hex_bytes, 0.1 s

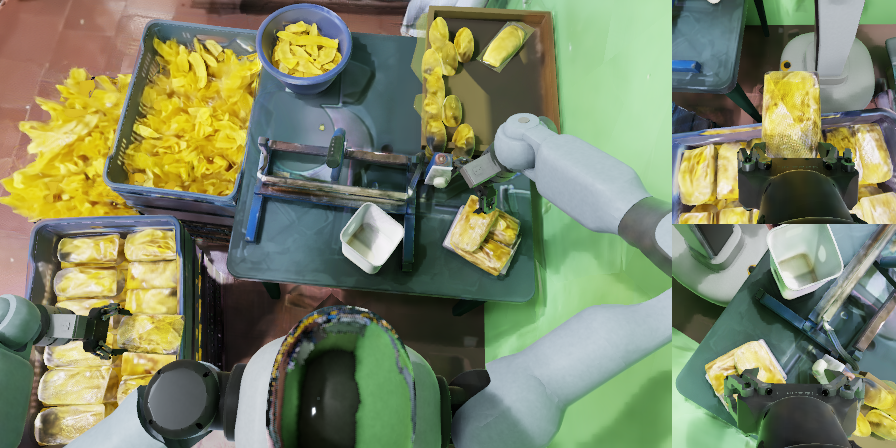R 309 1083 404, -10 99 3, -48 -8 88, 95. L -461 1140 88, 35 94 2, -5 3 -100, 74. Camera 1297, 1 96 29, 100 -1 0

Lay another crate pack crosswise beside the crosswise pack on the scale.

91D8177D87C37F18E1113920708853804806879AF2
